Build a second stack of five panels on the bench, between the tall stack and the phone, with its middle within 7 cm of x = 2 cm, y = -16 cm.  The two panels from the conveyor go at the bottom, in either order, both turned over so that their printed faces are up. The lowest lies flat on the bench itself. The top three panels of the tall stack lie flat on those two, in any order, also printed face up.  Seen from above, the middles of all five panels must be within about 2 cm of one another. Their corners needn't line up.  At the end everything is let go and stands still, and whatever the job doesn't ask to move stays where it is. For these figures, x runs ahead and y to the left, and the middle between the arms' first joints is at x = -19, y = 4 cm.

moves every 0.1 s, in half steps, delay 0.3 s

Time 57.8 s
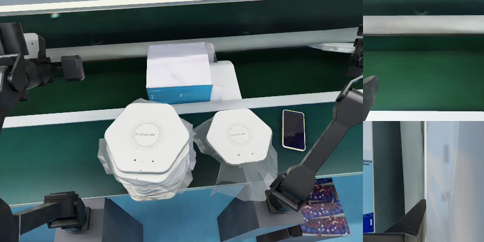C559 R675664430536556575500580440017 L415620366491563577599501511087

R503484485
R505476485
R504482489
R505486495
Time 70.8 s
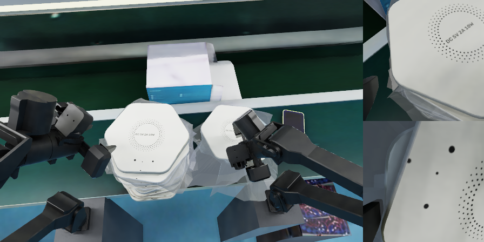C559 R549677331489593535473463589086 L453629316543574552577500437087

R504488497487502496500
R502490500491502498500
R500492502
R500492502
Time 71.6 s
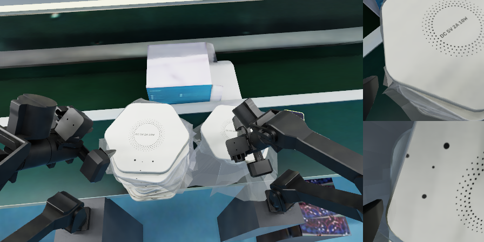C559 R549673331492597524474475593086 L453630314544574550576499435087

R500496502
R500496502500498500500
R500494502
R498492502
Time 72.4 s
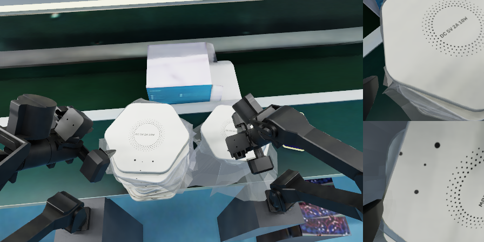C559 R549670332492597524472475593086 L453630314544574550576499435087

hold
hold
hold
hold
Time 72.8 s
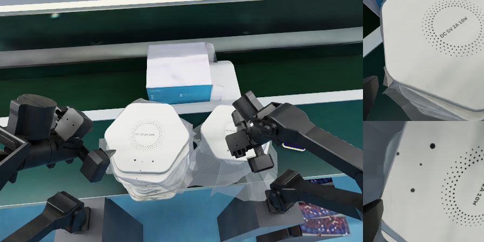C559 R548669332492597523471475593086 L453630314544574550576499435087

R489498508498502502489
R480496514497504505489
R475494517495506507500
R477494517495508507500
R484496511497506505500
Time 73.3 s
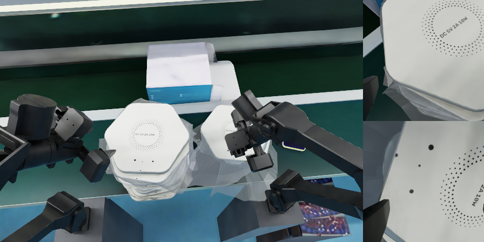C559 R547668333491597523472476593074 L453630314544574550576499435087

R484496511497504505488
R480498514495506505488
R475496517495506507500
R475498517495508505500
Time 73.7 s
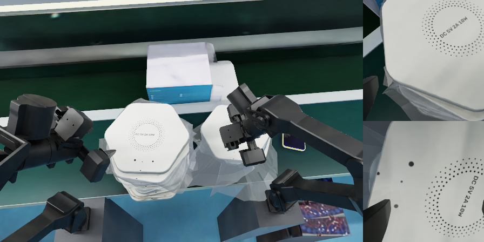C559 R543667336488597521477477595069 L453630314544574550576499435087

R482498514497506505500
R484498513497506505489
R480500514495506505489
R477500519495506505500
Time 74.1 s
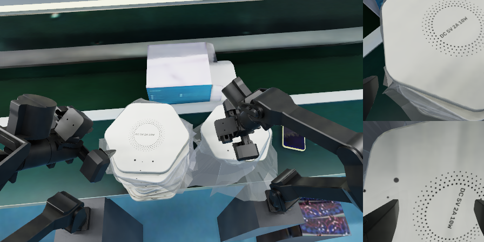C559 R539667339485597518483479596061 L453630314544574550576499435087

R475500519495506507500
R480500514497504505500
R482500514497506505489
R480502514495506505489
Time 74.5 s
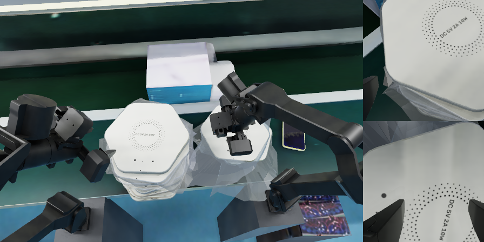C559 R535667343483597516487482597050 L453630314544574550576499435087

R475502517495506505500
R475502519495506505500
R483502516497506505500
R482504514497506505489
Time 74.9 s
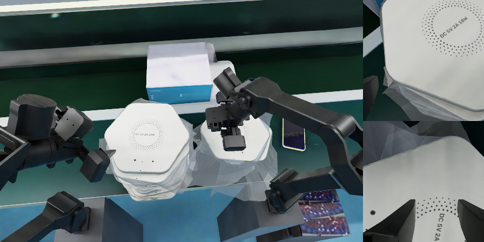C559 R531667346480597514492484598036 L453630314544574550576499435087

R479504517495506505488
R477506519495506505500
R477506517495506505500
R480504514495506505500
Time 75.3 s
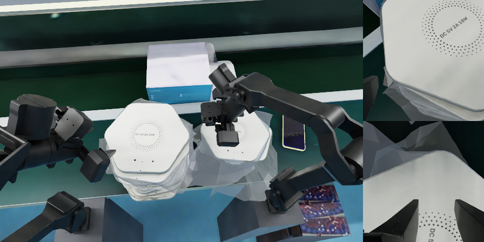C559 R528668349477597512497487599025 L453630314544574550576499435087

R481504516495506505489
R481508516495506505489
R477508519495506505500
R477508517495506505500
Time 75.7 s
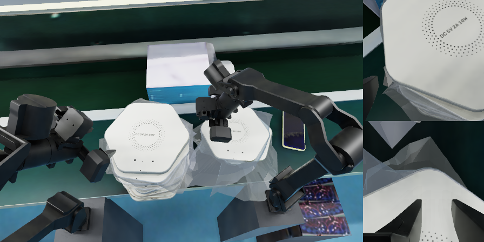C559 R524669352475596510501490599024 L453630314544574550576499435087

R480506514495504505500
R483508516495504505489
R481510516495506503489
R477510517495506505500
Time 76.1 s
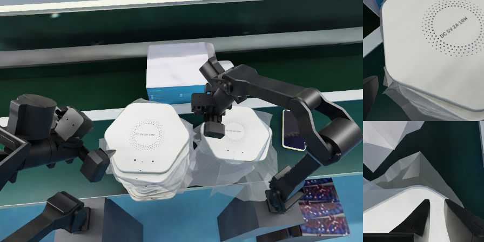C559 R519670356472596508506494600012 L453630314544574550576499435087

R477510517495506505500
R480510514495504505500
R491516508
R496522503
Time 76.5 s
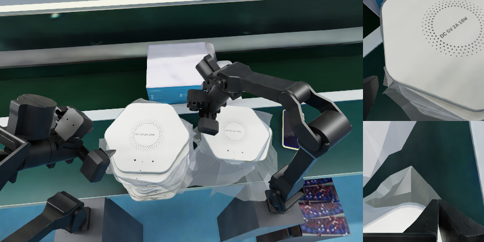C559 R515672360469595506510497599000 L453630314544574550576499435087

R500526500
R502526502
R500526500
R500526500
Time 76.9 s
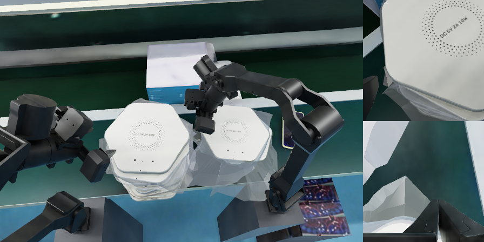C559 R514675361467594505511499599000 L453630314544574550576499435087

R507516496
R517508493
R521502494
R519500494
